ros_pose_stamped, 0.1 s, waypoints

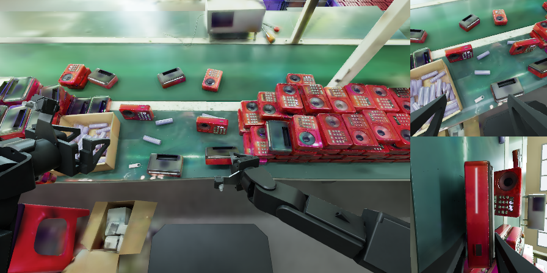R 452 -66 47, 78 35 -52, 55 0 83, 34. L 420 281 242, 73 -25 -64, -34 -94 -1, 77. Base. Camera 218 24 597, 50 0 -86, 0 -100 0
right_pose: {position: {x: 0.4522, y: -0.0661, z: 0.0469}, orientation: {x: 0.553, y: 0.673, z: 0.440, w: 0.218}}
right_gripper: {position: 0.0344}
left_pose: {position: {x: 0.4203, y: 0.2814, z: 0.2419}, orientation: {x: 0.892, y: -0.156, z: 0.418, w: 0.069}}
left_gripper: {position: 0.0775}
base: {forward: 0.0000, left: 0.0000, turn_left: 0.000}

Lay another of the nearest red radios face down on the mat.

right_pose: {position: {x: 0.4429, y: -0.0660, z: 0.0328}, orientation: {x: 0.571, y: 0.686, z: 0.411, w: 0.185}}
right_gripper: {position: 0.0571}
left_pose: {position: {x: 0.4204, y: 0.2820, z: 0.2420}, orientation: {x: 0.892, y: -0.159, z: 0.417, w: 0.067}}
left_gripper: {position: 0.0790}
base: {forward: 0.0000, left: 0.0000, turn_left: 0.001}
